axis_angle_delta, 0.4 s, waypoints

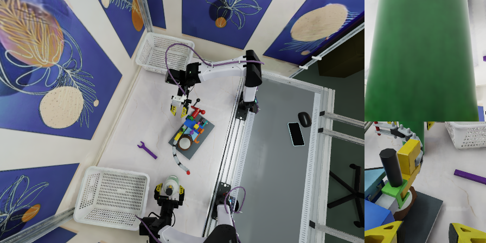R 374 -57 193, -7 92 -39, 100 6 -2, 31. L 301 300 90, 15 -73 -66, 98 21 -2, 93. Camera 293 115 847, 8 -22 -97, -95 -31 -1

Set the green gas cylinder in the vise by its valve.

right rotation: 0.86 0.20 0.46 0.1; gripper: 3.2
left position: -1.7 5.7 9.1; rotation: 0.84 -0.53 0.13 26.3; gripper: 9.3
